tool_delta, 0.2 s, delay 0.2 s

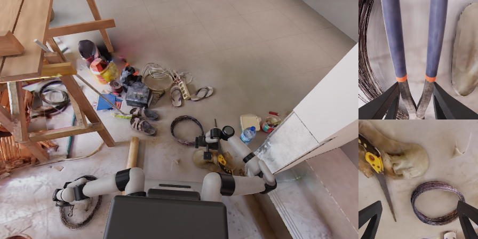R 190 1077 459, -1 100 1, -100 -1 8, 89. L -675 1355 179, -2 100 0, 100 1 9, 38. Camera 1415, 2 85 52, 100 -3 0

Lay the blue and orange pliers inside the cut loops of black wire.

R500500500500500500500 L501504515498500501462
